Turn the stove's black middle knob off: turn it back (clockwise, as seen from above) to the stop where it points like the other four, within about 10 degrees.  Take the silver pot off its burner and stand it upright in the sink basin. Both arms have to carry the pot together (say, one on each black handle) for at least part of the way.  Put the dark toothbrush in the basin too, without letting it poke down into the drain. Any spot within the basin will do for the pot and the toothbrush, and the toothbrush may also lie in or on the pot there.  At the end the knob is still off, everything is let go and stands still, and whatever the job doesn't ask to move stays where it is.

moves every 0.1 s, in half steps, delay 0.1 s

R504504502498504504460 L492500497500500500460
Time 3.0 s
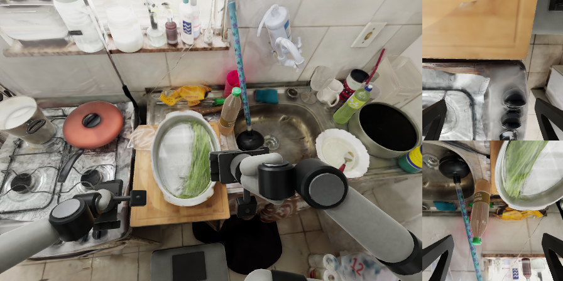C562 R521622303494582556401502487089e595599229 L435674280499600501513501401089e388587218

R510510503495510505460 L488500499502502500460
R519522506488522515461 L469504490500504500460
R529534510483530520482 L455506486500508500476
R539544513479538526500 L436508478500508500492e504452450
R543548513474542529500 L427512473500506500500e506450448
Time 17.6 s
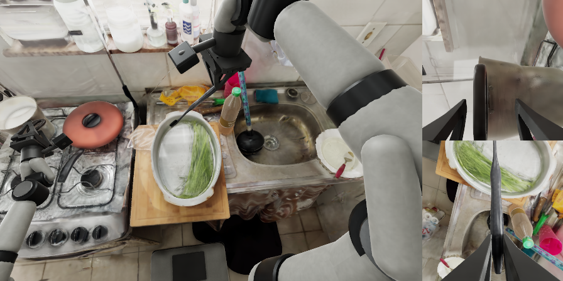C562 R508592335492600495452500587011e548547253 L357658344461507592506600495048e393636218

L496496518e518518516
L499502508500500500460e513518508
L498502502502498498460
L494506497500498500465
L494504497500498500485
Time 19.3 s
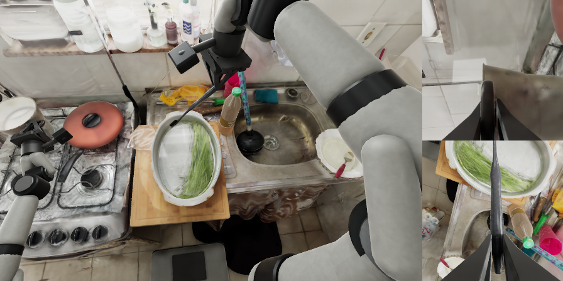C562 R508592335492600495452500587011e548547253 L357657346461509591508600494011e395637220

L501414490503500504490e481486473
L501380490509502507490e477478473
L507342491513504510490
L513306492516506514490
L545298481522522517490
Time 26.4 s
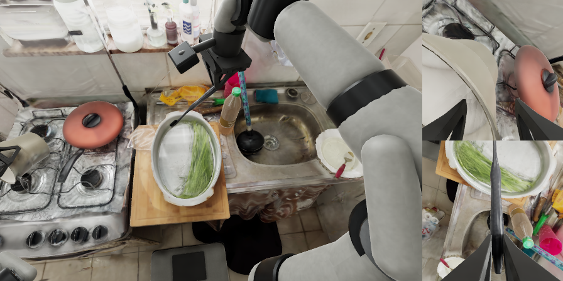C562 R508592335492600495452500587011e548547253 L345667323510554584571437532048e400638229

hold
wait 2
L500498502500500500474
L501498504500500500474
L501500504500500500463
L502502502500500500479
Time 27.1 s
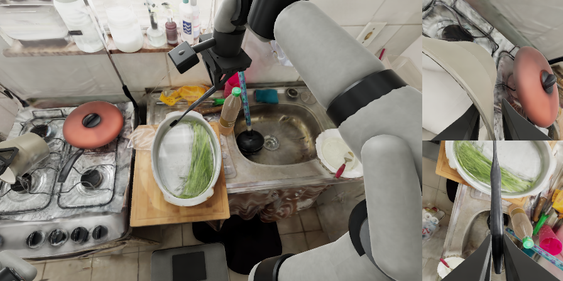C562 R508592335492600495452500587011e548547253 L345667324510554584571437532014e400638230

L502500500500502498493
L498502498498500500495
L498504498498500500495
L500504498500500500495
L500504498
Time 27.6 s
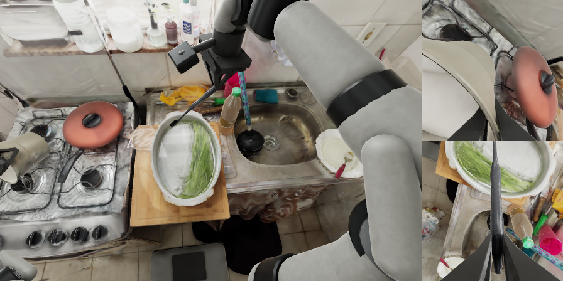C562 R508592335492600495452500587011e548547253 L345667325510553584571437531006e400638230

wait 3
L500494500498500502495
L500490500
L498480498494500503495
L499468496489500505495
L499452496485500506495
L498436498487500508495
L502426498487500510495
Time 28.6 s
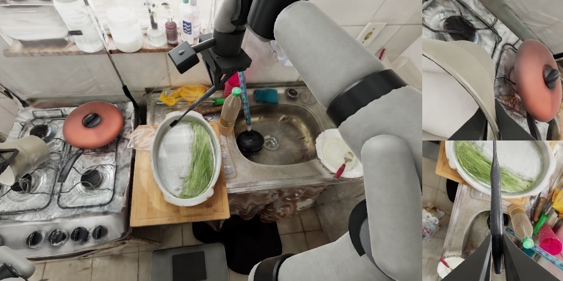C562 R508592335492600495452500587011e548547253 L347666323510563577572442538006e400636232

L502416500488500513495
L503408506492502513495
L500404514498502514495
L498414518504502513495
L496426518507502509495e487474504
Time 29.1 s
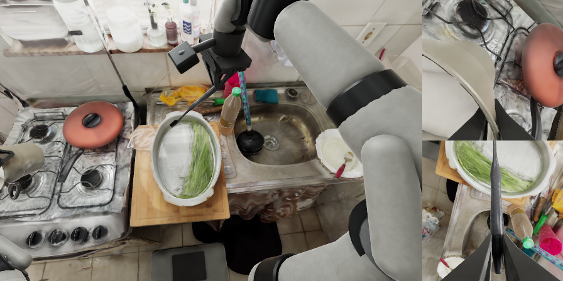C562 R508592335492600495452500587011e548547253 L349660318506577563575455549006e400631236

L496442516509502505495e488480500
L490446515511500505495
L484446514511498507495
L486444514513498506495
L488444517513500506495
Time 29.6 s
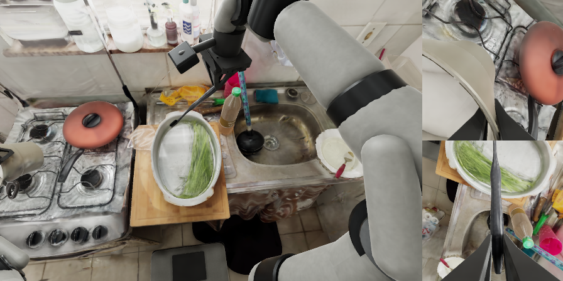C562 R508592335492600495452500587011e548547253 L350659319506579562576456549006e399630236

L490444517513500506495
L492452515511500505495
L495466511508500503495
L498488504
hold
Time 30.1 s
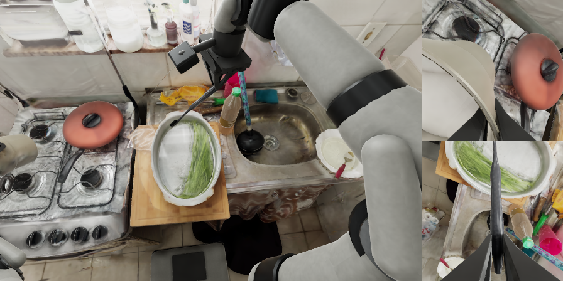C562 R508592335492600495452500587011e548547253 L348652321503575566577456546006e399628237

hold
hold
L504502497498504502495
L509498495496506503495
L518492488491514507495
Re511512505 L523488481486522512495
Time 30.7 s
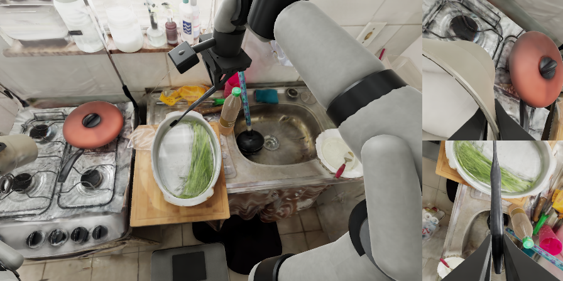C562 R508592335492600495452500587011e549547253 L350651321505576565579457544006e397627235

Re513514508 L524482469480530518495
R506500501 L525478461475534521495
R508500501 L530472457475538525495
L532466456474540527495
L537466460478544530495
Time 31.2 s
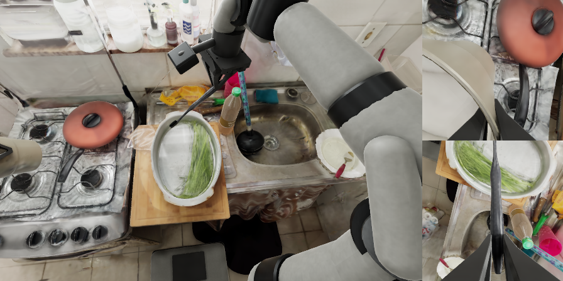C562 R508592335492600495451500587011e550548254 L359647315512586550593473525006e387616225

L534462466482546530495e482368453
R496498500502496502490 L530462471488546531495e495376461
R496496500504492502490 L528458473492546531495
R490492501512482503490 L528460487498548532495
R486490498517472506490e529512496 L539470493501550526495
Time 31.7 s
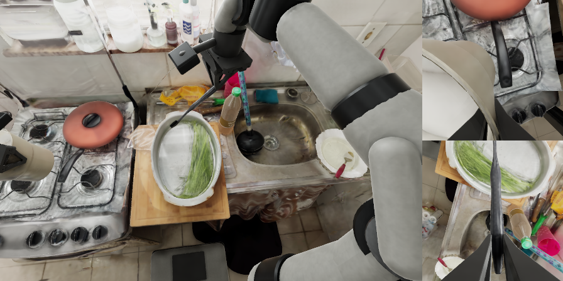C562 R508591335491600497448498585011e551549254 L377642306513595527597493477006e383588215

R480486498521466509490e535516494 L545482494501550524495
R482486498523464509490 L543488493503550525495
R482488498523462509490 L538488499505550523495
R478486497523460509490 L538486503507550523495
R478486497523462509490 L535488506509550521495
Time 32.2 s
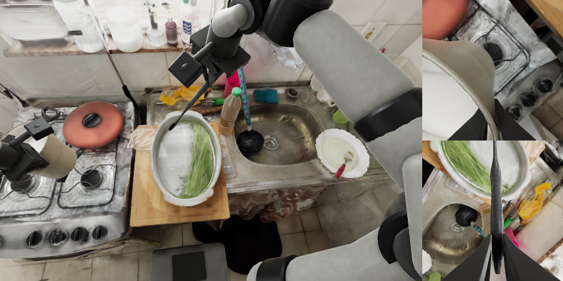C562 R503587334484598513425479563011e559552252 L395641303512597521574505433006e384580209

R480488498523462509490 L537490509508550519495
R480486496523462511490 L535494510508550519495
R480486498523462511490 L537498513508552517495
R480486498523462509490 L537500513508552513495
R478484497523462509490 L536500515509552511495e503500504
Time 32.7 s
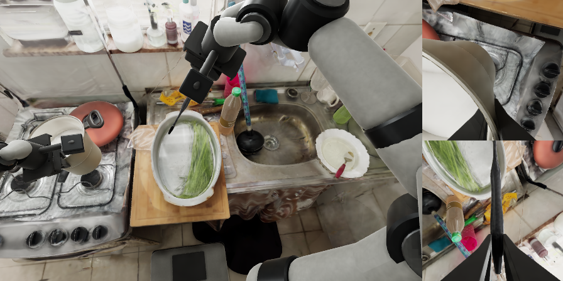C562 R498583334470592524411464528011e563556253 L411640302513598518529514405006e385577207

R476486497523462509490 L534498520509552509495
R476490497523462511490 L537490527509550507495
R474492497521462511490 L538482537514552504495
R472496497521464509490 L538492533512552501495
R470498498523462507490 L537504527508552501495
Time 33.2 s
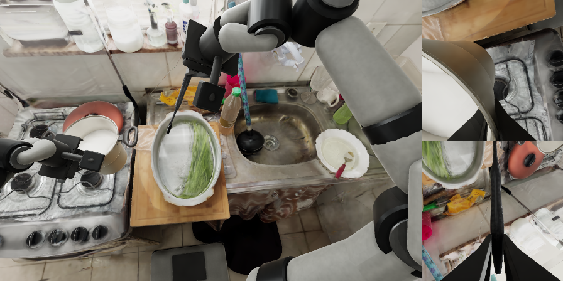C562 R492579333454583531412455489011e564562256 L424639302517598513477516404006e385580210

R465502494521460507490 L541506527504552499495
R466506498519462508490 L545502530504552497495e506546551
R464508496519462508490 L548500532507552495495e511542556
R462512495519462506490 L551494529507552495495
R460516495519462506490 L557490531507552493495
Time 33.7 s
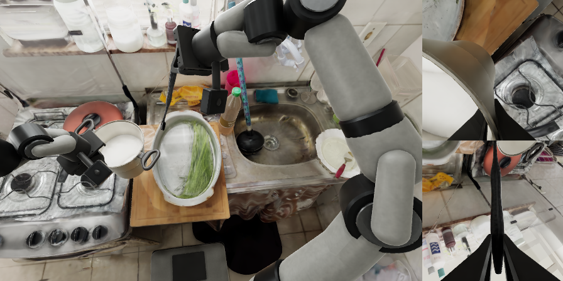C562 R484577332438572530425456451011e560571263 L433642304519598502432515428006e386590220

R460518495519462506490 L555492529505546493495
R462520495517462506490e469534520 L549494526505538493495e527510556
R468520496511470505490e485512508 L541492523505528493495e525490543
R471508492512474503490 L536488521505524493495
R477500491510482503490 L530486522505514493495
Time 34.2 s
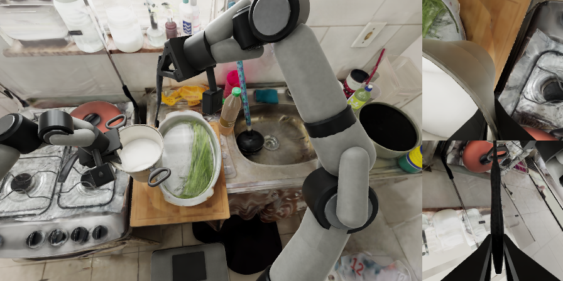C562 R477579332426564522446463424011e554579268 L442642306519598495410515459006e390596232

R483502494506488503490 L526494515501508492495e514484520
R491504495502494500490e507484495 L519494512501502492495e511480511
R495502495e507482495 L514490514503496492495
R497496494 L514488516503494492495
R499484494 L514492514503496492495
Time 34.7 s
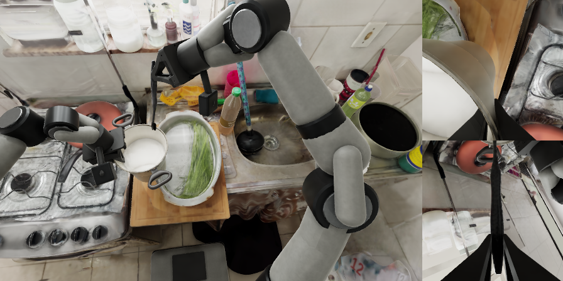C562 R474582332425564519451466420011e554579268 L444642307519598494407515466006e393594235

R497490496 L513492512501496492495
L511494509501496492495
L505498505
L504500502
hold
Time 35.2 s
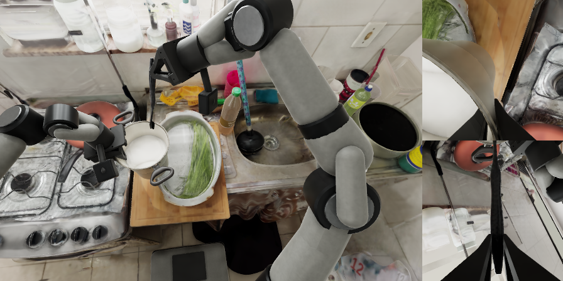C562 R474580331424563519452466419011e554578268 L446641308522598495408518465006e393594236

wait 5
R498510498
R497518496
R491542491
R487564488e533514490
R486586484e540516487
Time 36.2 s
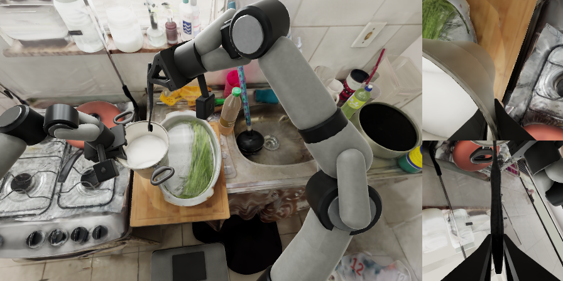C562 R472584329424562519453466419011e556581268 L446641308522597495408519464006e393594236

R488588484
R484584480
R482594480
R484598482e523518493
R484590484e521504491
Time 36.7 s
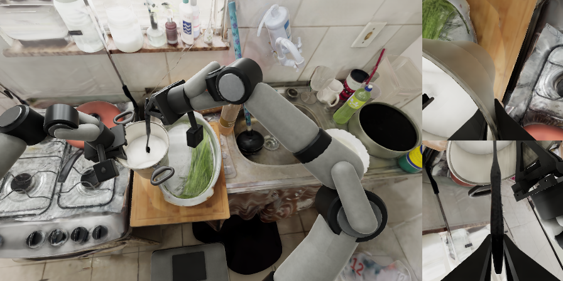C562 R467607324424562519452466419011e564588266 L446641308522597495409519464006e393594236

R488566484
R486544486
R495536495
R499532494e504480497
R498514500500500500528e502472496
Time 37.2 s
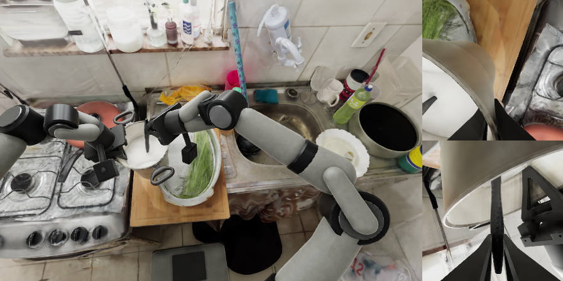C562 R464621321424562518452465419011e566590265 L446641308522597495409519464006e393594236

R498496498502498500528
R498488500504498500522
R500496500
hold
hold
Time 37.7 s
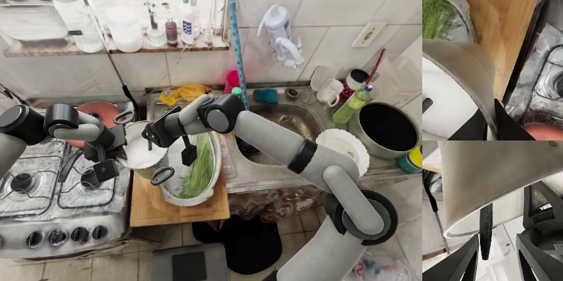C562 R464622321424562518453465419037e566586265 L446641308522597495409519464006e393594236

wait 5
R502490502
R503480504
R507454505496504498500
R512436503493508495500e491434491
R520458501482524484500e488420486
R525482493471536474500
R523506479466536469500
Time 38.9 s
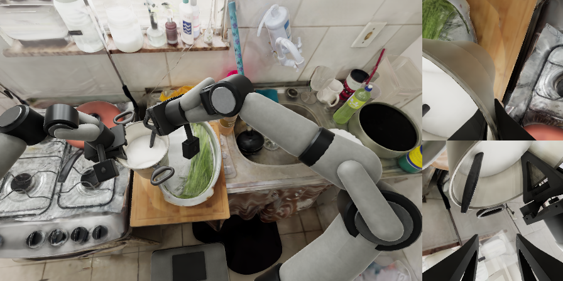C562 R468613322431569521440461430037e565575263 L446641308522597495409519464006e393594236

R526516483466538467500
R525518479464538467500
R523514479464538467500
R521512478466536467500
R521514478468534468500
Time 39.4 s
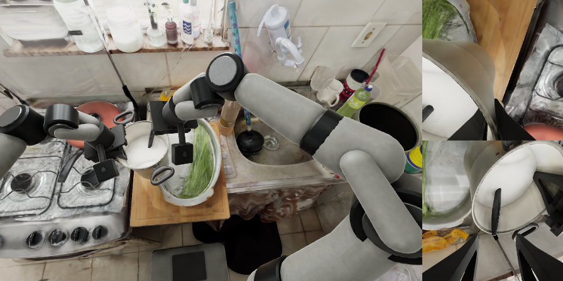C562 R475616318459590513411464471037e558561260 L446641308522597495409519464006e393594236

R518512482473528472500e472480498
R516512486479524477500e489502507
R509510493483518488500
R510510499491512493500
R504506500497506496500e505512507
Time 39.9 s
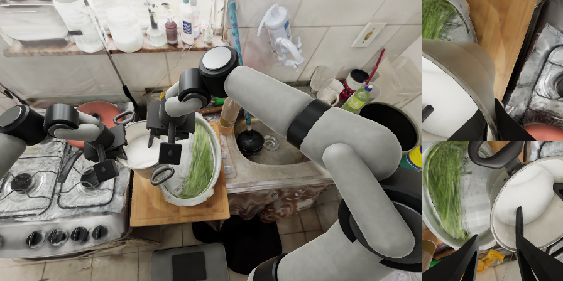C562 R478618314478598501403478496037e551555259 L446641308522597495409519464006e393594236

Re507512507
R498504498
R504504502
R502504502
hold
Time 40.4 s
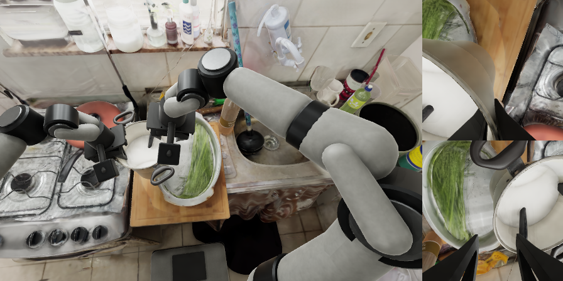C562 R479619314480598501402480498037e552555259 L446641308522597495409519464006e393594236

hold
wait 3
R500510500498504500500
R498520500498506500500
R495542495500512500500e519528510
R493562493498514500500e524538515
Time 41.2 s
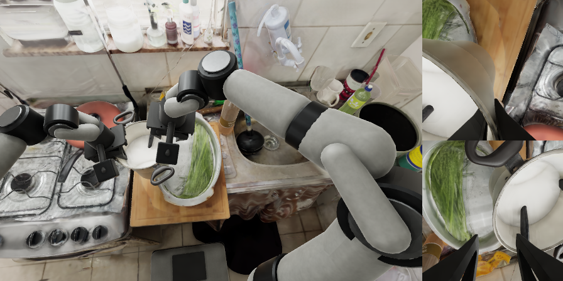C562 R479620315480598501402480501037e552556259 L446641308522597495409519464006e393594236

R495570493496508500500
R494568499500504498500
R488554497
R489544495e508542519
R492530497e516546518
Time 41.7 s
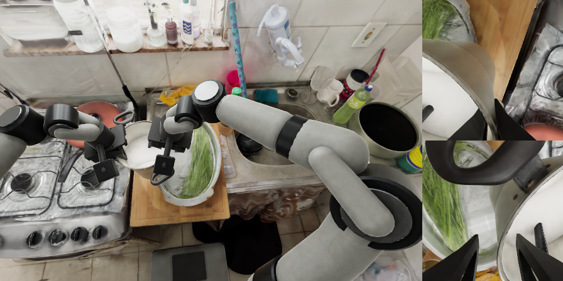C562 R476636314480598502402480508037e554563263 L446641308522597495409519464006e393594236

R500524498
R505508507500502500463
R501500504500500500463
R500496504502500500478
R500498498500498500493 L492502501
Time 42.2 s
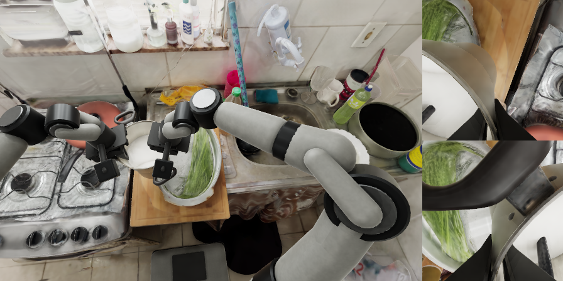C562 R476640314481598501402481509007e556569266 L447641308524597495408520465007e393594236

R498496500500500502494 L492504499
R498498500500500500494 L494504499
R498498498500498500494 L494504499
L494504499
L494504499
L494504499
L494504499
L494504499
L494504499
L494504499
L494502499
R508498499 L502504500500500504494
R516498500500498498494 L510504501
R538496503 L530506504497498508494
R556494505500500496494e544522487 L548508504497498508494e523468523
R582492506e563530478 L574508507497500506494e532464532
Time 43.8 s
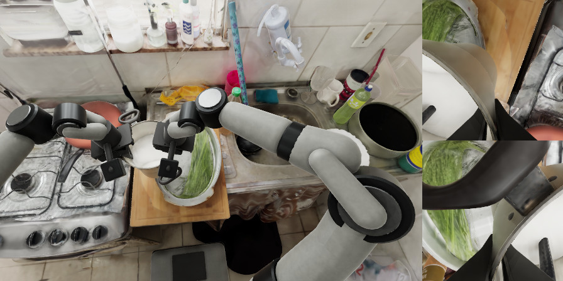C562 R481641314483599501402483509006e559570264 L452641308522597494408519465007e395594239

R592490509 L585502513
R609488514 L605500515
R617490513 L614508510
R622492511 L618510509e562484552
R621492513 L620508511e572476551
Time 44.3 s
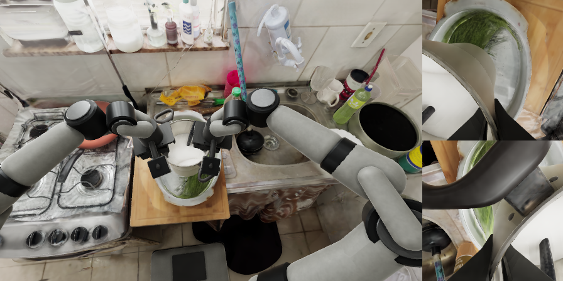C562 R507641317484599500402484509006e575578257 L478641311522597493408518465006e406592249

R619488513 L615502514503500504494
R621486515 L617504517
R619490513 L617508513
R617490515 L613510514e596490540
R601490513 L599508512e591482532
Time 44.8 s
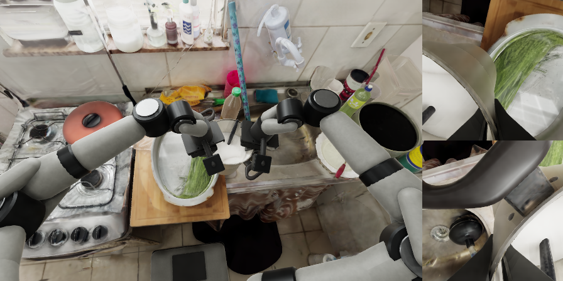C562 R538642319484599500402485508006e585585250 L509642313522597493408519465006e425591262

R591488511 L585506513503500506494
R571488511 L565508510
R557490509 L553510509
R533490508 L530510506
R519492506 L516510504e526484501
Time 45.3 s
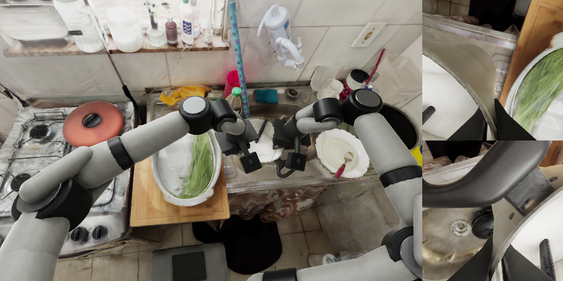C562 R558642321484599500402484509006e587588248 L529641315522597494408519466006e442589267

R505492505 L500510504e514484498
R500490504 L493508505
R498490504 L492510503
R498490504 L492510503
R498490504 L492510503
R498490504 L492510503
R498490504 L492510503
R498490504 L492508501
R498490504 L492508501500500502530
R498492504 L492508501500500502530
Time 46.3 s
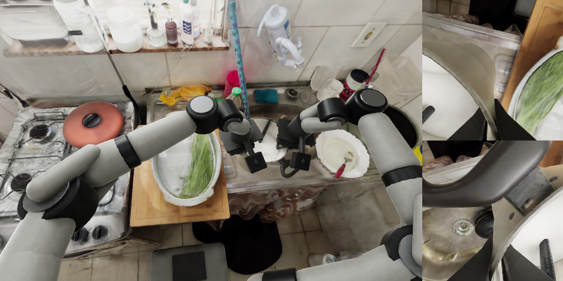C562 R560642321484599500402484509006e587588248 L531642316521598495408518465009e445587267

R496490503 L494508499498500502524
R493488505 L499508496498500502506
R494490503 L501506494
R494490503 L503504494
R496492501 L502502496
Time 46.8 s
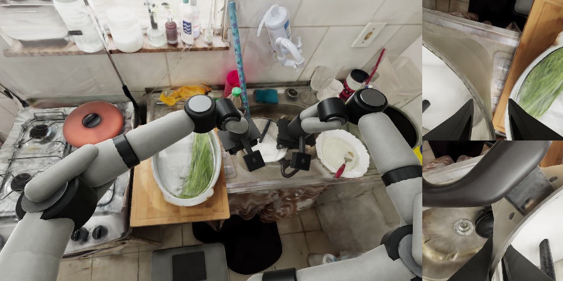C562 R560642321484599500402485509006e587588248 L529642317521598495408518464034e445587267

R498496502 L498484500
L494468499
L486430502
L479398507
R502502498500504502495 L452404494e467430476
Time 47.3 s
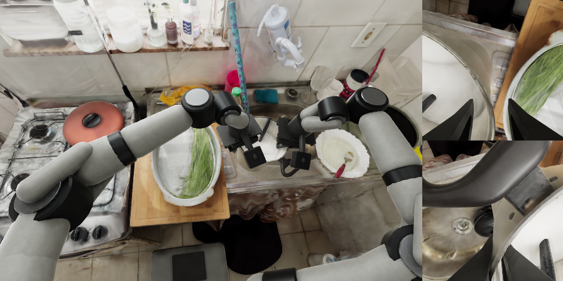C562 R559641322484599501402484508006e587588248 L528633317521598494408517464034e442584265

R506502499500508502495 L429430475e440430462
R515504496500518500495 L399462467
R525504495498528498495 L388480462
R533506492498538500495 L386496458
R535506492500544500495 L392492460
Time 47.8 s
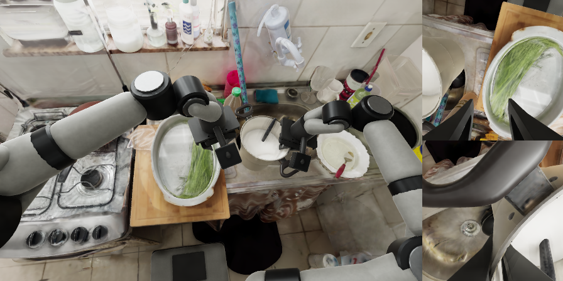C562 R562642321484599503404484523006e590591243 L508620309521598495408517465034e427571256

R535504492502548502495 L412490465e439462436
R535506494502550500495 L427492471e457464442
R534506498502550500495 L452492482
R534508500500550500495 L473492487
R537518509498550500495 L489500493
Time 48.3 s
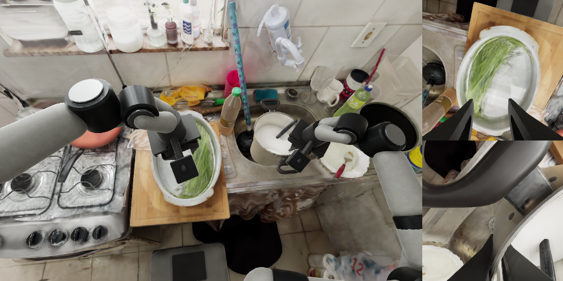C562 R571643320486598510424482562006e596603232 L490618302520598496408517464034e413565244

R541526513498550498495 L497502494
R547532530498548498495
R549530542500546498495 Le507486493
R555532557500542496495 Le509484493
R555534563499536494495 L502496502
